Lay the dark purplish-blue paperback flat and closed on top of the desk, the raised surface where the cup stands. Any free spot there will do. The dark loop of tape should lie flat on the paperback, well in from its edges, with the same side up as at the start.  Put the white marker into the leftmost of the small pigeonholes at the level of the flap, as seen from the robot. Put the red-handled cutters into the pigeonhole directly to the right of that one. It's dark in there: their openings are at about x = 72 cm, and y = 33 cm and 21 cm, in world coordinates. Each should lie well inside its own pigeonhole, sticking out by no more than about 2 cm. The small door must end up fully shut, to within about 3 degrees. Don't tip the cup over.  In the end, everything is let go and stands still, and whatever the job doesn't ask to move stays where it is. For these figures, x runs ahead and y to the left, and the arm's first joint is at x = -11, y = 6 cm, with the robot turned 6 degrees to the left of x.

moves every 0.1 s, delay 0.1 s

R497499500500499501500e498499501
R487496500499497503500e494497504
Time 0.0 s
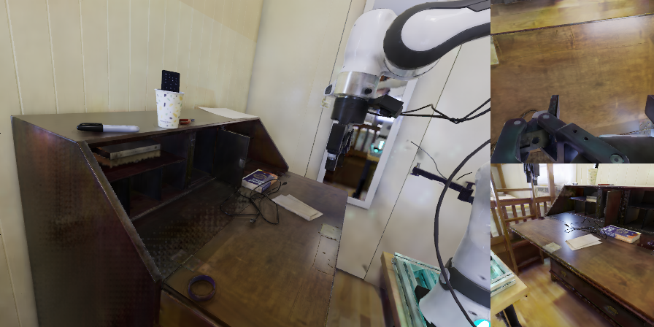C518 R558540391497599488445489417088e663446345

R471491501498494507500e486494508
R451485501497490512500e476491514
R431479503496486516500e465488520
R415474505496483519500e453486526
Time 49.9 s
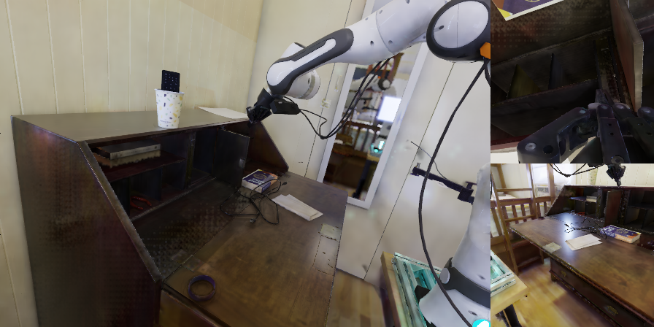C518 R508539501466585540425502434000e599456384

R493528524
R490535514501498503500
R485536503502497503500
R483535496503496504500
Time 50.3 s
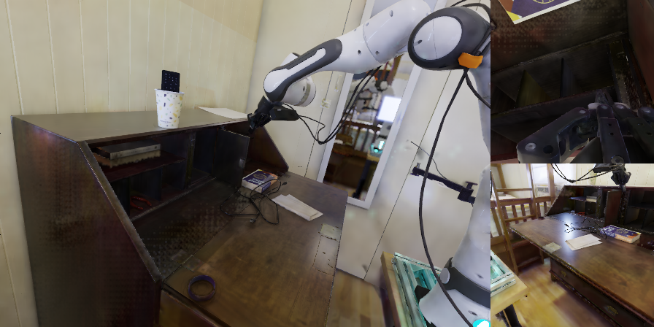C518 R510547507468586540424502435000e596460389

R482525483503495505500
R483516474503494505500
R485507466503494505500
R486501461503493504500
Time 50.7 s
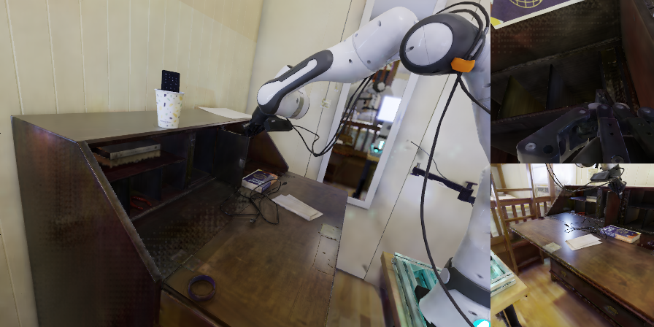C518 R504555503465584541426502433000e593463389

R487499457502493504500
R487499454502492505500
R485499456503491505500
R484500458503491505500
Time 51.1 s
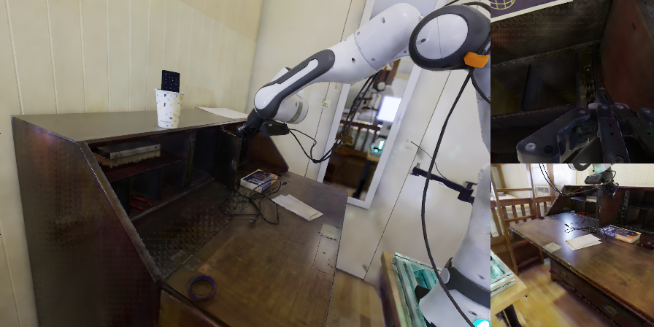C518 R498556493460583540430501428000e593461386

R481501462504490505500
R478502466504490506500
R475503471505490506500
R473503476505491507500
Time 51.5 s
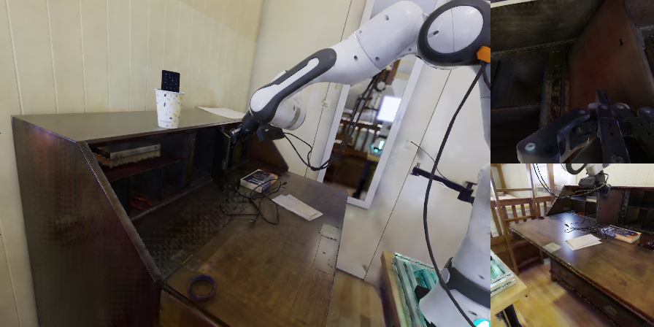C518 R491558482453580538437500422000e593460384

R471503483505492506500
R468505489505494506500
R464506495505496506500
R461505500505497506500
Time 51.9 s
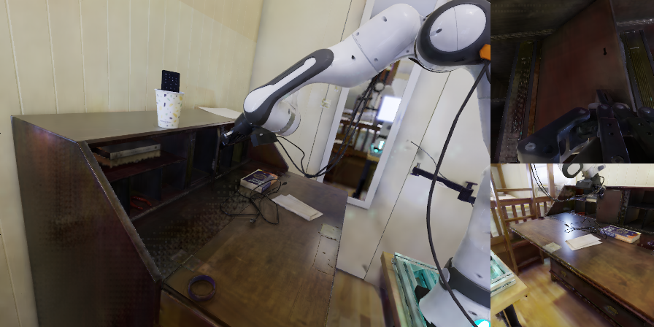C518 R482559474447576536443500418000e592461385

R468504504505498505500
R471503508504499505500
R473501509504499504500
R474500509503499504500
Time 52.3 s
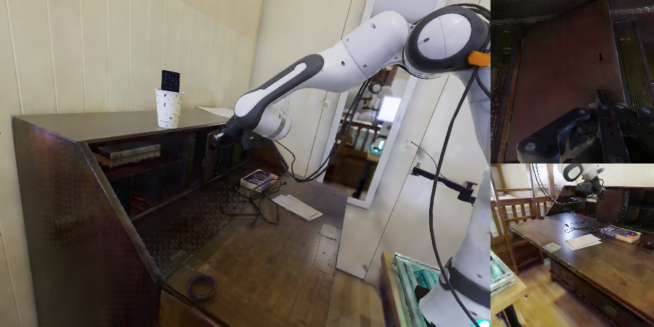C518 R474560473444574537445500416000e588465386

R476499508503500504500
R482500507503500503500
R485500508502500503500
R486500509502501503500
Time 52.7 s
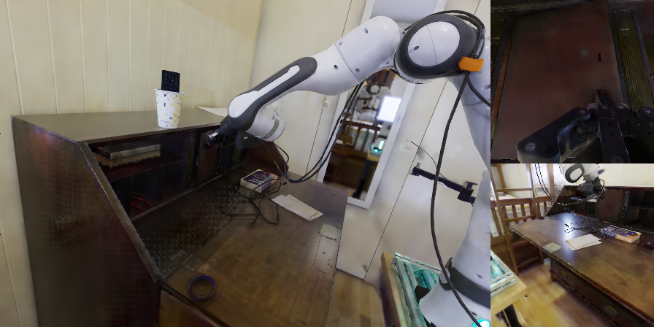C518 R469560474442573537446500416000e585468387

R486499510502501502500
R486499509
R485500508
R487501506
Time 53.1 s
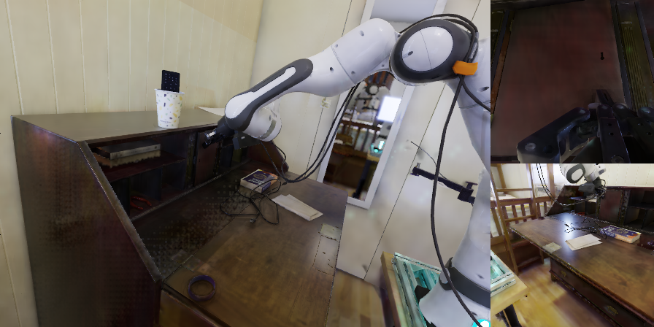C518 R467560475442572538446501416000e583470387

R490501506
R493501505
R494501504
R495501504
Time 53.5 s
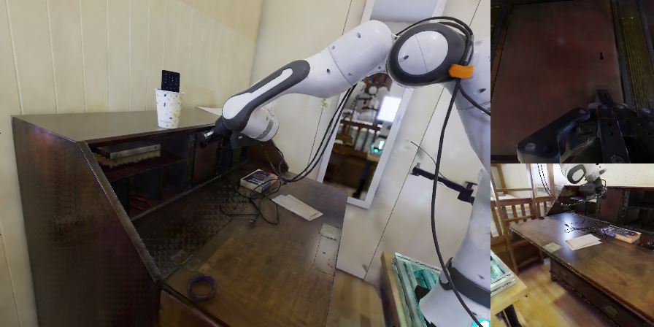C518 R465560476442572539446502416000e582471387

R495501503
R496501503
R497500502
R497500502
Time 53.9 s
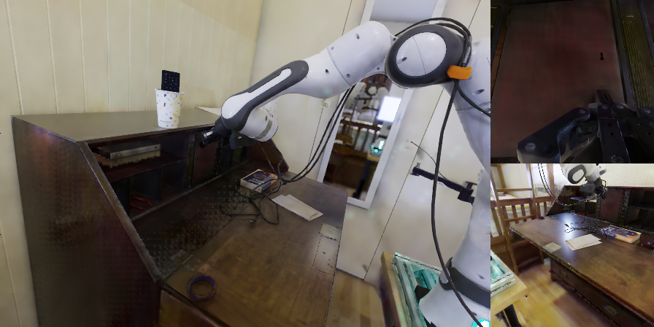C518 R464560476442571539445500416000e582471387

R497500502
R497500502
R497500502
R497499502
